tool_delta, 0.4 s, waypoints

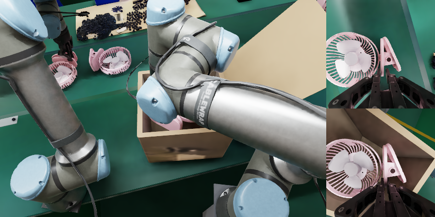R -37 537 359, -8 99 -7, -83 -11 -55, 9. L -511 686 742, -15 99 1, 4 0 100, 19. Camera 761, -6 85 52, 100 7 0

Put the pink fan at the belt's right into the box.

R500488605500500500491 L498499508500500500481
